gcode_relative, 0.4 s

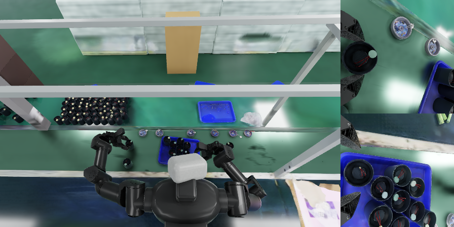R 360 -98 94, 2 56 -83, 100 -4 -1, 81. L 491 426 68, 19 -52 -83, -94 -35 0, 62. Camera -143 42 1420, 57 3 -82, 2 -100 -3

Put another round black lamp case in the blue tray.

T1 G91 G1 X-12.8 Y-83.1 Z11.5 A0.1 B-0.3 C-2.5 S81.7
T2 G91 G1 X-8.1 Y-70.8 Z73.7 A-0.1 B0.1 C0.1 S20.4
